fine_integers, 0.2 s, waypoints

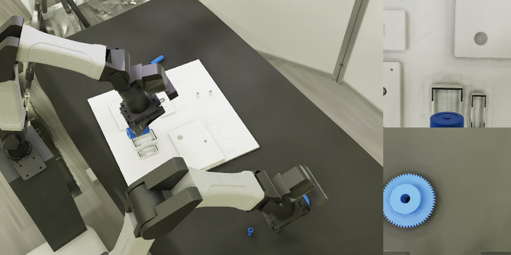R 406 -368 28, 48 -14 -87, -28 -96 0, 13. L 274 62 80, 25 -5 -97, -20 -98 0, 29. Camera -62 -598 1098, 37 45 -81, 78 -63 0
40571,-36781,2764,29313,-4197,7848,1317,27437,6164,8010,30740,-3148,3921,2929

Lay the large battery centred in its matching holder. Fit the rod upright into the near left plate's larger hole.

40536,-36782,2805,29327,-4128,7821,0,28748,5881,6210,30693,-3295,3776,0
